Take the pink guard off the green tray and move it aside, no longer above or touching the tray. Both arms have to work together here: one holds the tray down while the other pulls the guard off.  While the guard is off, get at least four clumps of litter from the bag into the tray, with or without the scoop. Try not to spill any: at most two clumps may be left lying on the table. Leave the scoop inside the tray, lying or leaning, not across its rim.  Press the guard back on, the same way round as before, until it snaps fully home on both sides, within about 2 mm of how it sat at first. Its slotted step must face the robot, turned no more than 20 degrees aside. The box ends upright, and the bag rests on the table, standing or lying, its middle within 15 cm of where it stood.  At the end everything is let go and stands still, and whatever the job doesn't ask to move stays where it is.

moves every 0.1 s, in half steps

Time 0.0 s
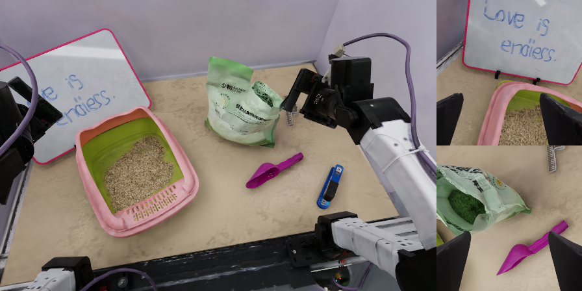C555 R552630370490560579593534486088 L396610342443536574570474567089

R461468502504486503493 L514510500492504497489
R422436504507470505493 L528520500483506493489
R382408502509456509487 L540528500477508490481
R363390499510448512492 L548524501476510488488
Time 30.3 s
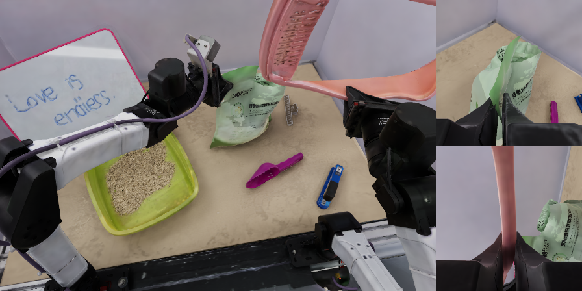C555 R570598352524515596504599484009 L508617380569509572573484433006

L463522506496492512495
L463522506496492512495
L463524506496492512495
L465522507496494512495
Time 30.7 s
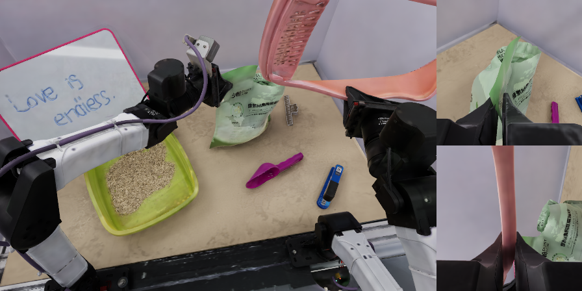C555 R570598352524515596504599484009 L508617380568509573573484434006

L467522505496494512495
L469522505496496512495
L471522506496496512495
L473522504494498511495
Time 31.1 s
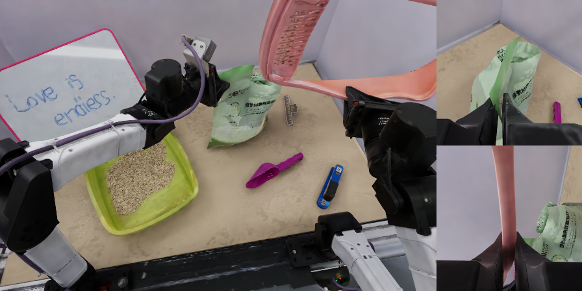C555 R570598352524515596504599484009 L505617381566509574574484435006

L483522503496500512495
L490522500496500510495
L494522497496502510495
L494520497496502510495
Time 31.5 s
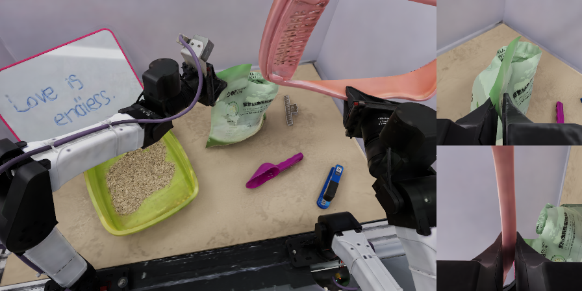C555 R570598352524515596504599484009 L504617381566509575575485436006

L496518497497502508495
L498516498497502508495
L500516498497502506494
L501516496497502506494
L500516498497502506494
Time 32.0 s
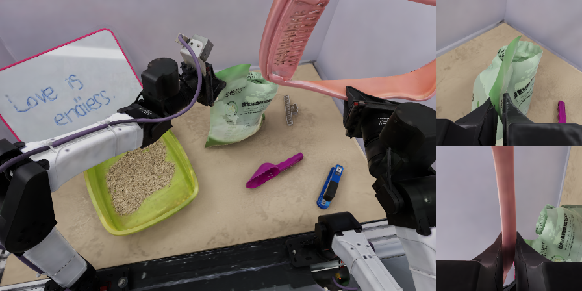C555 R570598352524515596504599484009 L504617381566510575575485436007

L503516496497502506494
L502516498497502506494
L502516498
L502516498497502504534
L502516498495502503534
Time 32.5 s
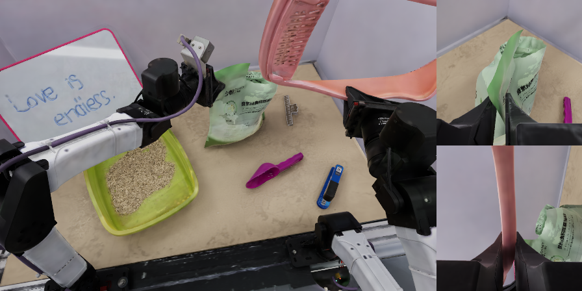C555 R570598352524515596504599484009 L501622382564516575577491437024

L509508495494502497529
L529462494501504478500
L535440495507504471500
L535438497507504471500
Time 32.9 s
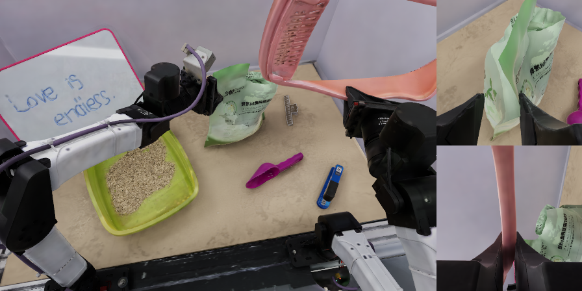C555 R570598352524515596504599484009 L499628381562524575578495438040

L531438499507504471500
L530442503497502479500
L527446506488502488500
L523456508478500501500
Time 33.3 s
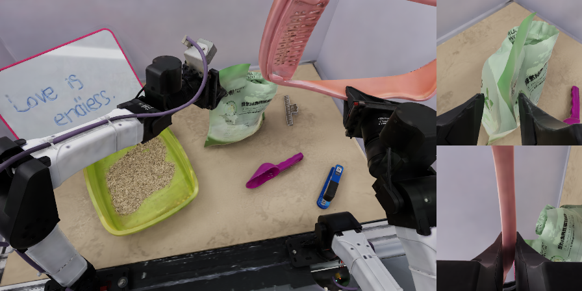C555 R570598352524515596504599484009 L501622383562523575578491438040

L516482502468498511500
L509512497459498518500
L505530493454498521500
L502538490452496525500
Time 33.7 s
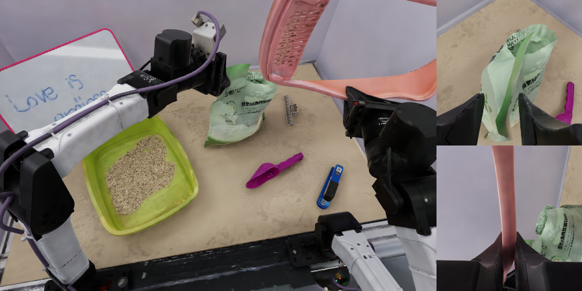C555 R570598352524515596504599484009 L503619386560537571579489439040

L498534490452496525500
L496528485463496518500
L493524479474496510500
L492524476483496505500
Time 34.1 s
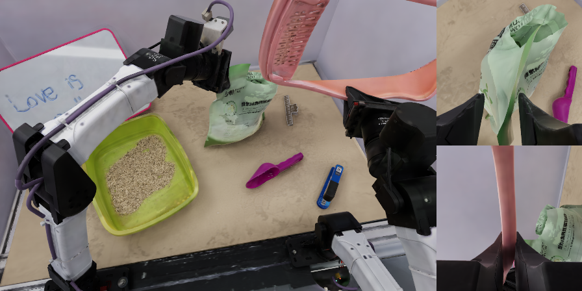C555 R570598352524515596504599484008 L503622385555554564580489441040

L499510484490496500500
L504500490494496497500
L505494495497496495500
L505492497499496494500
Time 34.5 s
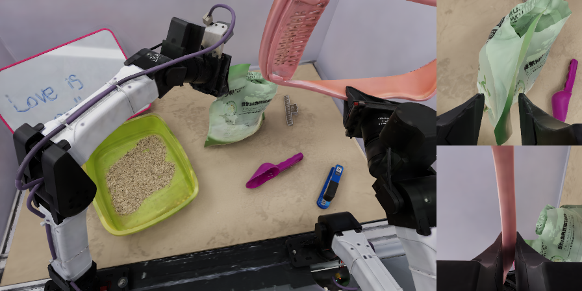C555 R570598352524515596504599484008 L503624384554557562581488442040

L504490501501496494500
L502490502
L502490502
L502490502
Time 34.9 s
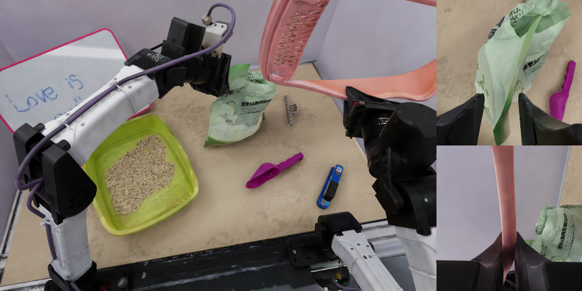C555 R570598352524515596504599484008 L503624384553557563581486444040

L502490502
L502492502
L500494500
L500496498
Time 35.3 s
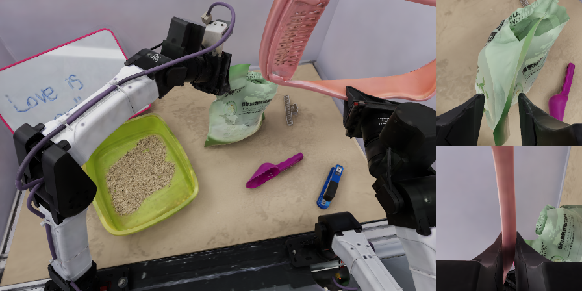C555 R570598352524515596504599484008 L503623384554555564581486444040

L498498498
L498496498
L498494498
L498494498
L498494498
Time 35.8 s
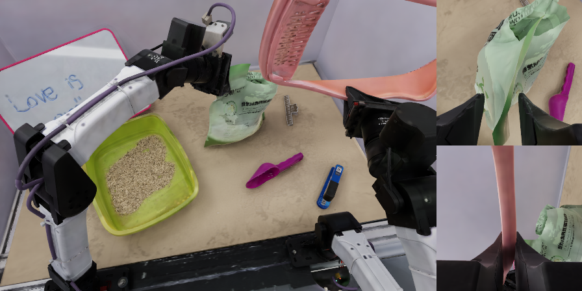C555 R570598352524515596504599484008 L503624384554555564581486444040

L498494498
hold
hold
hold
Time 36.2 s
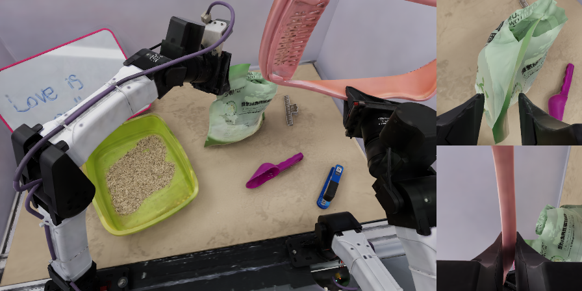C555 R570598352524515596504599484008 L503623384554555564581486443040

hold
L504504499500504502500
L510506500502506502500
L510506500502506502500
L508504501502506502500
L506504503
L506504503
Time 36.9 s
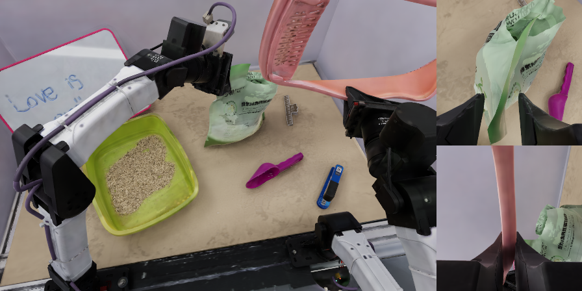C555 R570598352524515596504599484008 L504623384554555564581487442040

L506504503500504502460
L506504503500504502460
L506504503500502502474
L503504505500502500493
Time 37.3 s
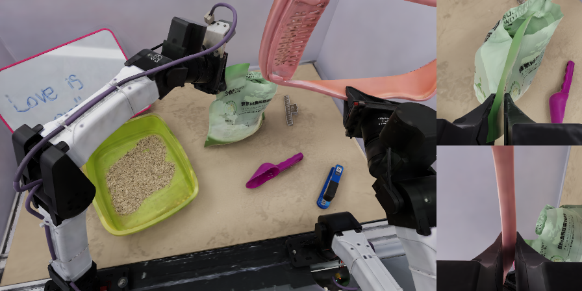C555 R570598352524515596504599484008 L504623383555555563580488441009

L503504507498500500492
L503504507498500498492
L501504506
L501504504
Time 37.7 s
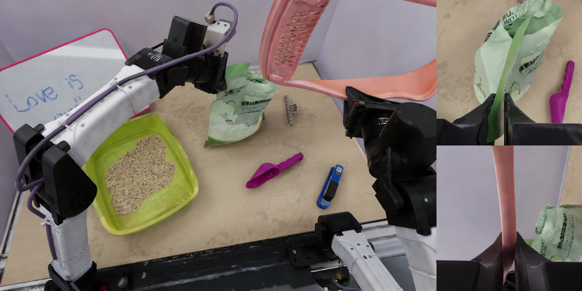C555 R570598352524515596504599484008 L504623383555555563580488441009

L501506504
L501504504
L504504503
L504504503
L506504501
L504504503
L504504501
L502504500
L502504498
L502504498500500500517
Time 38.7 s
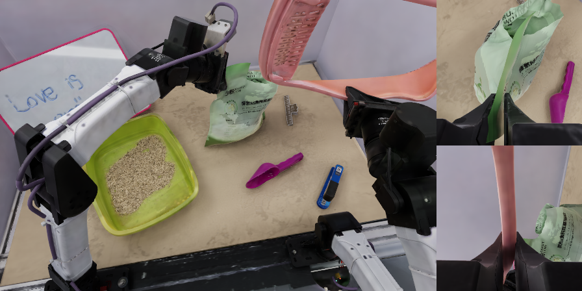C555 R570598352524515596504599484008 L504623384555555563580488441009

L502504498500500500517
L502504498500500500516
L492506497
L491508495497498506500
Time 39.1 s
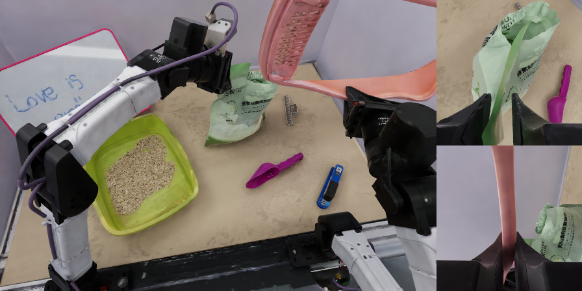C555 R570598352524515596504599484008 L506622384557553563579487440025

L491506495497498506500
L491506495497498506500
L486498496497498506500
L486486496
L488482496
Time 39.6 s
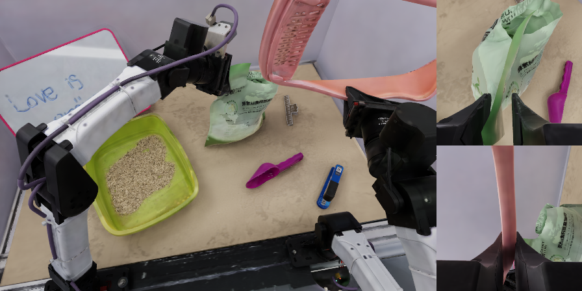C555 R570598352524515596504599484008 L505624383556556562579486441025

L494478499
L498478502504500501475
L497480504504500501475
L497480504504500499485
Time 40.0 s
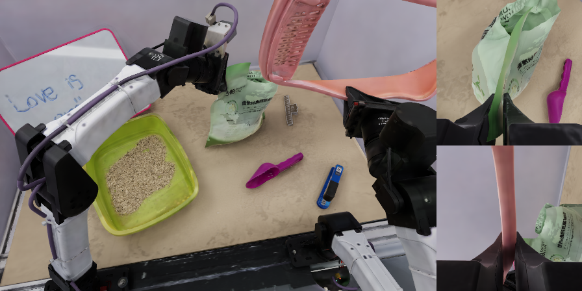C555 R570598352524515596504599484008 L505623383556556561579486440007

L497480504504500499494
L497482506504498499494
L497480504504498499494
L497482506
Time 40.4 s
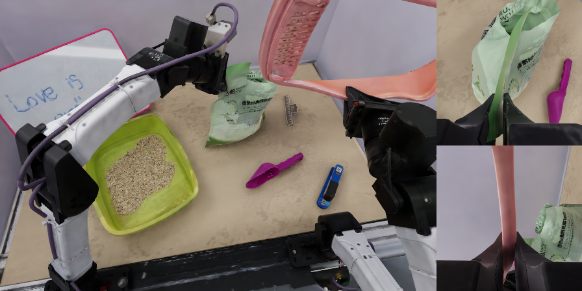C555 R570598352524515596504599484008 L505623383556556561579486440007

L497482504
L497482504
L497482504
L497484504
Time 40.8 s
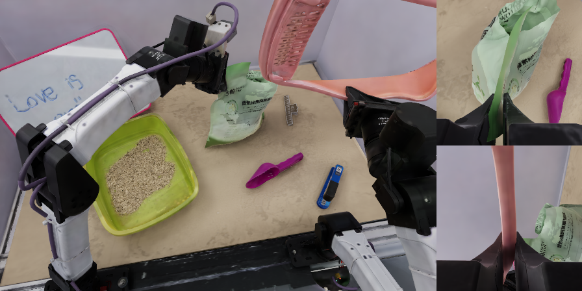C555 R570598352524515596504599484008 L505623383555557561579487440007

L499484504
L499484504
L499486504
L499484504
L499486504
L499486504
L499486504
L499486504
L499486504
L499486504
L499486504
L499486504
L499488504
L499488504
L499488504
L499488504
L501488504
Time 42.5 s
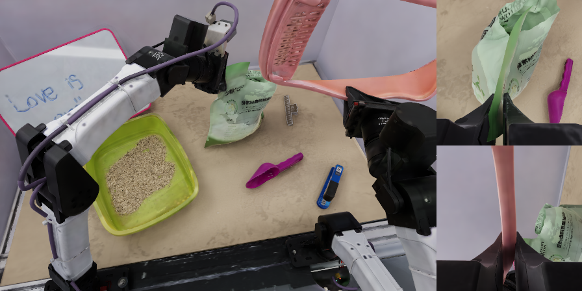C555 R570598352524515596504599484008 L504623383555557561580487441007

L502488502
L502488502
L502488502
L504488501
L504490501
L509446509512500490494
L515402521521500481494
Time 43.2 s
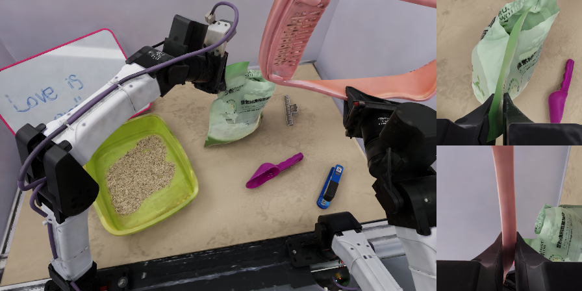C555 R570598352524515596504599484008 L504622383553557562581488442007

L515372521524498477494
L523346522529498470494
L529342519531502470494
L531356509530504476494
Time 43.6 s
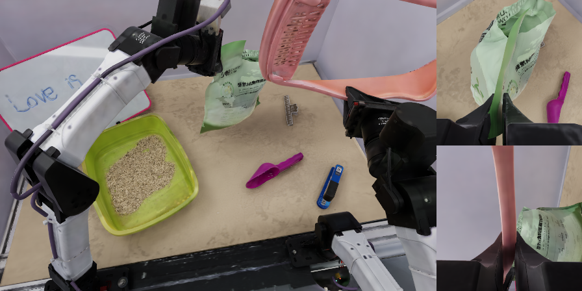C555 R570598352524515596504599484008 L501605384552549570583490445006

L526376490532504487495
L520392473537504496495
L509406455542500506495
L498394437547500509495
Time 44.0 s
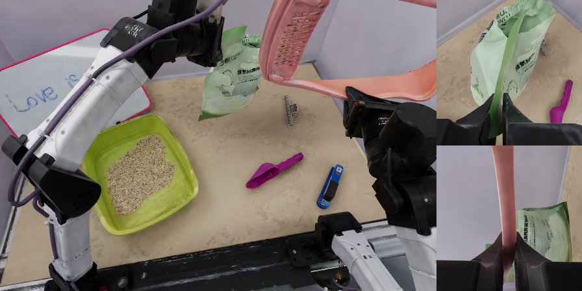C555 R570598352524515596504599484008 L501599382549546574584498446006

L481378426553498510495
L468360430559496509495
L476364458555496500495
L470380469554492502495
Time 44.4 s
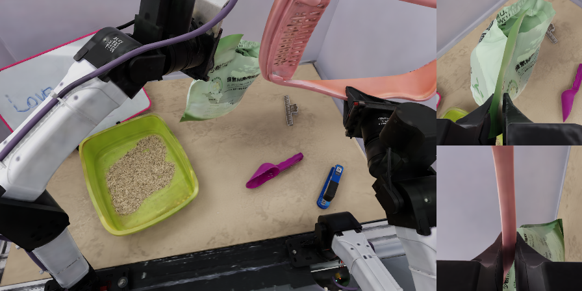C555 R570598352524515596504599484008 L496592369544543579583514446006

L466402472553490508495
L459434461548488520495
L449448450544488529495
L464446470539490520495
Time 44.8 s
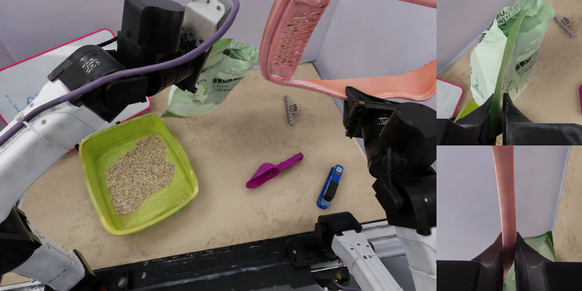C555 R570598352524515596504599484008 L489590360537539584582529450006

L457450475539488522495
L451458476536486526495
L462464484533488521495
L455476479530488529495
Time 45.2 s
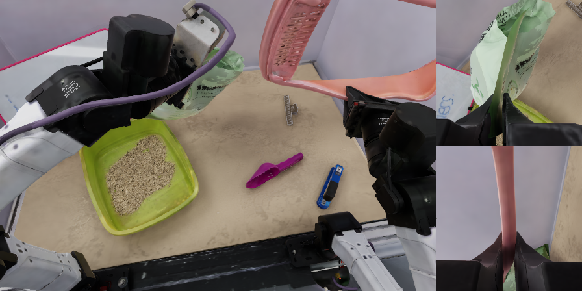C555 R570598352524515596504599484008 L482590354531538587579540454006

L447486478529488535495
L458488485527488533495
L448498482526488539495
L442504481526486542495
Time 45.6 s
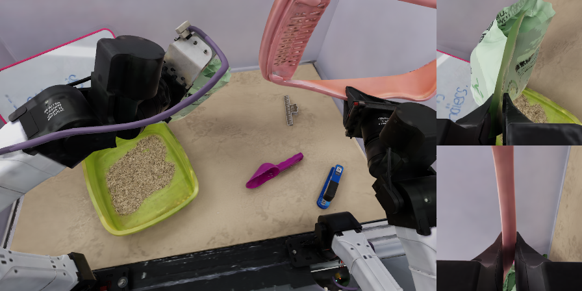C555 R570598352524515596504599484008 L476593348526537589575550457006

L453502489524488540495
L444506483523486544495
L438510480525484550495
L448510486523484548495
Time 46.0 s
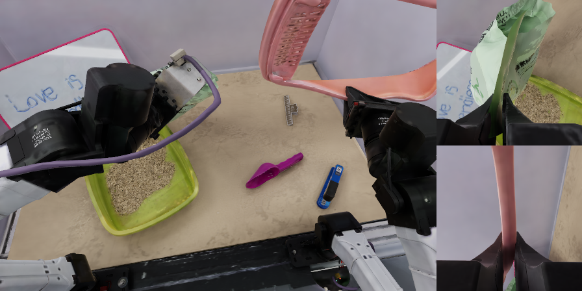C555 R570598352524515596504599484008 L470596342522535591570559460006

L436518482522482554495
L430522483523480560495
L437522488522482556495
L430530481520480564495
